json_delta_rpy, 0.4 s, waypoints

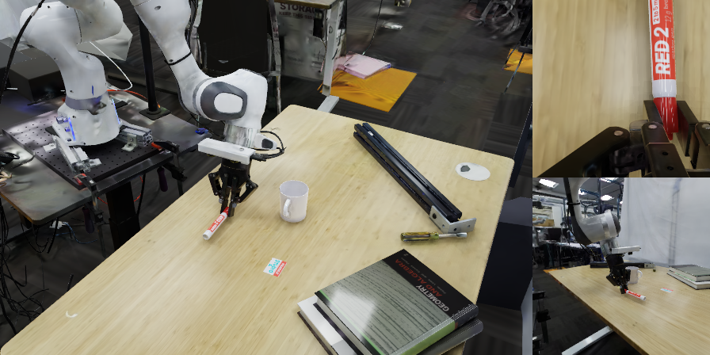R 510 42 23, 11 -41 -90, -96 -27 0, 17. Camera 1253 -630 792, -56 61 -56, 74 67 0

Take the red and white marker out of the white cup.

{"arm": {"position": {"x": -0.5, "y": -0.6, "z": -3.2}, "rotation": {"roll": -0.5, "pitch": 0.1, "yaw": 0.8}, "grip": 0.04}}
